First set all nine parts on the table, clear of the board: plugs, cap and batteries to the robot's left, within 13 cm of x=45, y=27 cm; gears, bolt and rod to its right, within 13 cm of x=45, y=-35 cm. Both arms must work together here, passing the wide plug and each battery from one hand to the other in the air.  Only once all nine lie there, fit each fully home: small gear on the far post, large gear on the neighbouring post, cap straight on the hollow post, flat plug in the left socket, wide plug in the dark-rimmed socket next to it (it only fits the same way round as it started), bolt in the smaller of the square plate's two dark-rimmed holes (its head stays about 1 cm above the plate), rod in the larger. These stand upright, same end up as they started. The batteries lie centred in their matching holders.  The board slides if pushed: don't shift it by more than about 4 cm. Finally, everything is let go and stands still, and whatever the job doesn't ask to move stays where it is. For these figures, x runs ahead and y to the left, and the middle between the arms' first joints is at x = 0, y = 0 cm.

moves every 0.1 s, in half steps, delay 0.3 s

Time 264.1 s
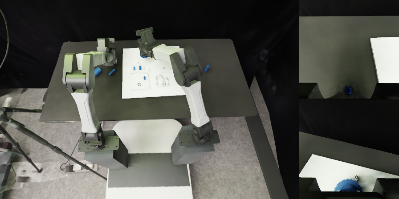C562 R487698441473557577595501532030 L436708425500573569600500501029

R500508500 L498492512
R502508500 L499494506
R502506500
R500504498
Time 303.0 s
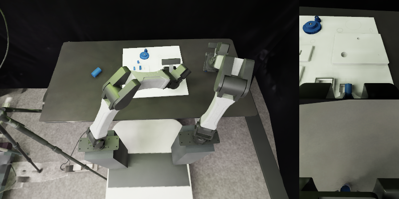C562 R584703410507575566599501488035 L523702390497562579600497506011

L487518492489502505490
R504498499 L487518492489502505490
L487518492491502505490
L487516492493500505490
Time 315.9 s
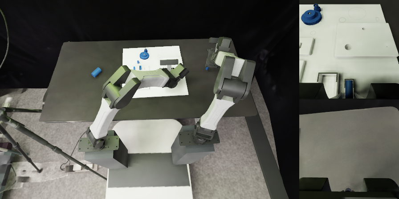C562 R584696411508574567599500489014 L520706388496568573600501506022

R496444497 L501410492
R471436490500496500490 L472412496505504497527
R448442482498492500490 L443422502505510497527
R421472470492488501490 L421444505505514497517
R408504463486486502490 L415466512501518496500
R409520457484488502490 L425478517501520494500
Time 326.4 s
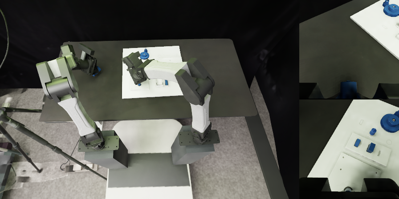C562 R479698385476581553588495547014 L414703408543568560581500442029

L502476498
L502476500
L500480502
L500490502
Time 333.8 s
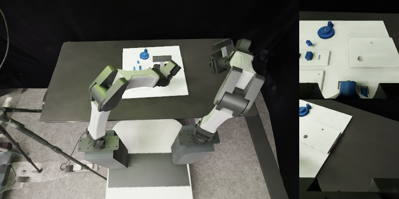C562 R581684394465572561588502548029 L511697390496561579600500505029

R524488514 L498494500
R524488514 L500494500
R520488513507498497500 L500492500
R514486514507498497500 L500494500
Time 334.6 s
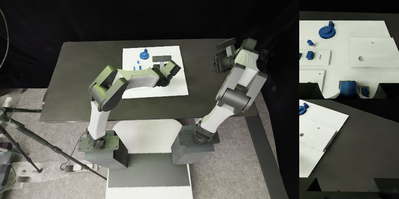C562 R585683394465571561587502549029 L511697390496561579600500505029

R508488511
R507494507
R504500503
hold
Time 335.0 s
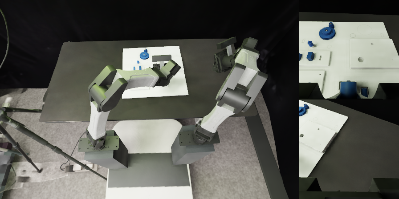C562 R586682396465571562587500549029 L511696390496561579600499505029

hold
hold
hold
L498504500
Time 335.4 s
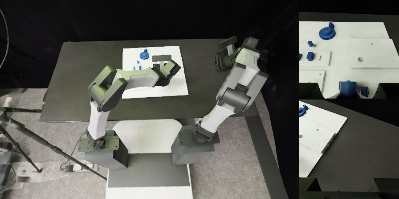C562 R586682396465571562587500549029 L511696390496561579600499505029

L496506499
L496506501
L494508501
L496508501
L496506501
L500504502
L500502502
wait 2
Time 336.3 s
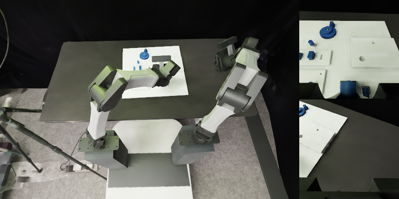C562 R586682396465571562587500549029 L510697390496561579600500506029

hold
hold
hold
hold
hold
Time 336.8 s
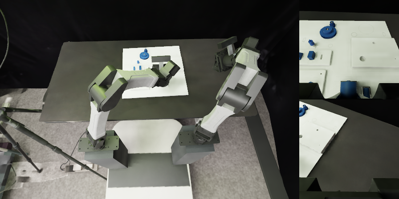C562 R586682396465570562587500549029 L510697390496561579600499506029

hold
L502506498
L505514497
L505516497
L503518496
L503518496498500502490
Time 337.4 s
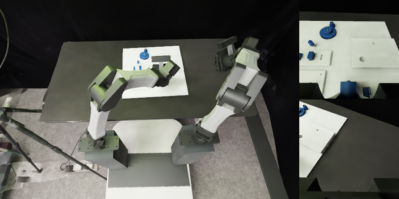C562 R586682396465570562587500549029 L510697390496561579600499506029

L503518496
L503520496496500501490
L503522496
L503524496494500501490
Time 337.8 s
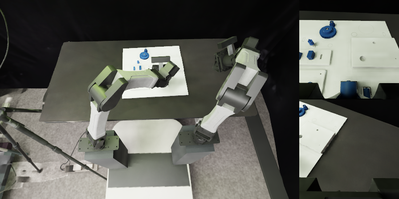C562 R586682396465570562587500549029 L510698390496560580600499506029

L503526496492500501490
L503530496490500501490
L500530498490500503490
L500532500488500502490
L500534498486498502490
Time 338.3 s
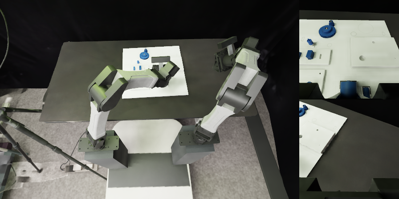C562 R586682396465570562587500549029 L510698390497561579600498505029

L502532498487498504490
L504530499490498503490
L505528497492498503490
L505526497493498503490
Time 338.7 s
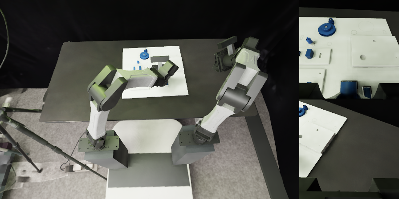C562 R586682396465570562587500549029 L509699390497564577600498505029

L504526499493498503490
L504526499493498503490
L502522498493498503490
L501514496
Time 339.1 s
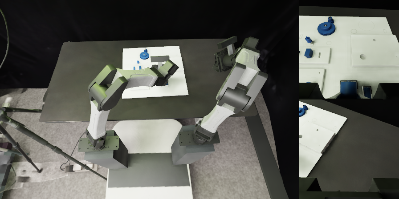C562 R586682396465570562587500549029 L510700390497564577600498505029

L500504498
hold
hold
L500502500500500500518
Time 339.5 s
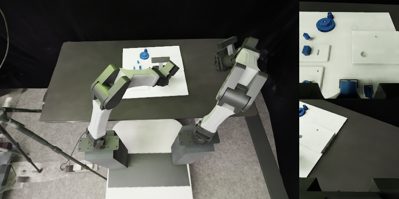C562 R586682396465570562587500549029 L510702390496566575600499506029

L502502500500502500518
L500502500500502500515
hold
hold
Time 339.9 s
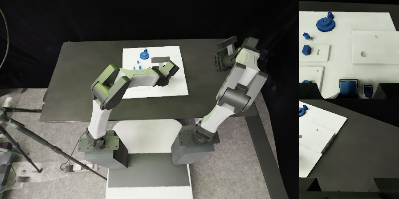C562 R586682396465570562587500549029 L510702390496566575600499506048

hold
hold
hold
hold
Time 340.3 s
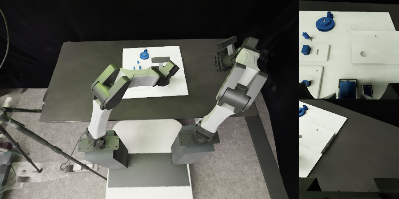C562 R586682396465570562587500549029 L510702390497566575600499506045

hold
L499476494
L497452490
L498426484
L503400482
L478398485503508496500
L448412480505516495500
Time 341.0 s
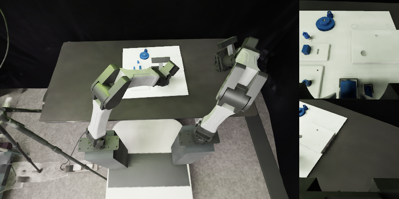C562 R586682396465570562587500549029 L509701388495568573600501505045

L423438473500522498500
L411462475498526502500
L419470484500530502500
L428468483500534500500
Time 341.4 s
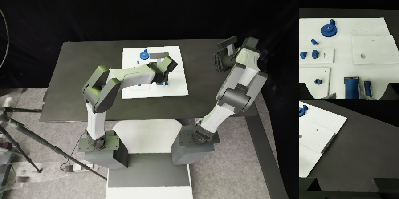C562 R586682396465570562587500549029 L503691385500567574600499500045

L434462482502536498500
L436458483505536497500
L440460483505534497500
L448468484503532496500
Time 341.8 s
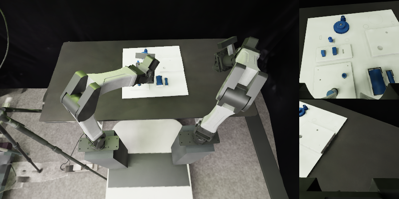C562 R586682396465570562587500549029 L487690382507571570599502489045

L460474486502528498500
L481480489502522498500
L486482486502520498500
L486484488502518498500
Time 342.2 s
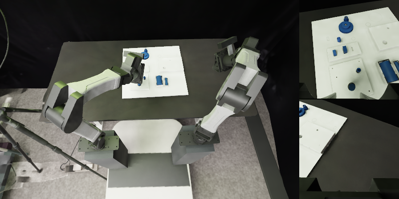C562 R586682396465570562587500549029 L475686380517571569597500476045

L478484487502514498500
L479482491502510500500
L483484490502510500500
L484486488502510500500
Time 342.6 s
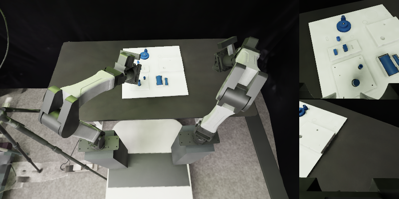C562 R586682396465570562587500549029 L472685380522571567595500469045

L482488485500510500500
L480488483500508500500
L486490486500506500500
L492492485
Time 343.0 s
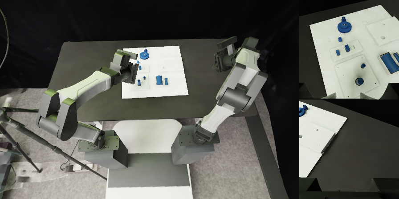C562 R586682396465570562587500549029 L470684380524570567594500466045

L496494485
L496496485
L496496485
L494496487
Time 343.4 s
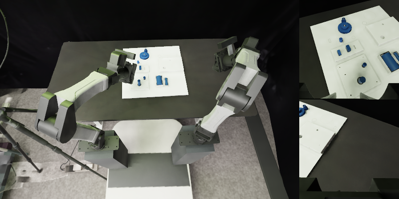C562 R586682396465570562587500549029 L469684379526570567593500464045

L495496489
L497496493
L499500496
hold
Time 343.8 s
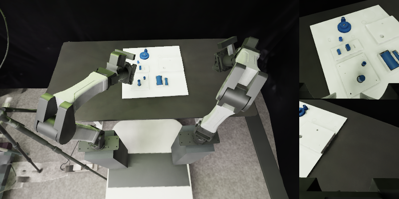C562 R586682396465570562587500549029 L468683378526570567593500463045

hold
hold
hold
hold
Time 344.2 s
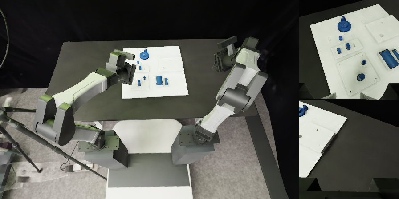C562 R586682396465570562587500549029 L468683378526570566593500463045

hold
hold
hold
hold
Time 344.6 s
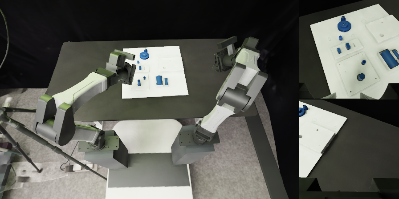C562 R586682396465570562587500549029 L468683378526570566593500463045

hold
hold
hold
hold
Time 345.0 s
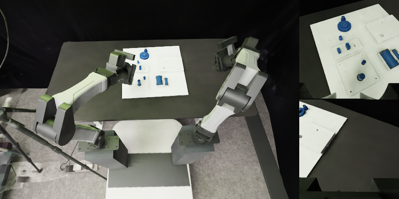C562 R586682396465570562587500549029 L468683378526570566593500463045

hold
hold
hold
hold
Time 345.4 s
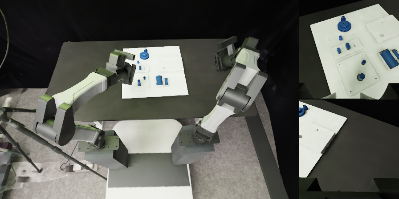C562 R586682396465570562587500549029 L468683378526570566593500463045

done
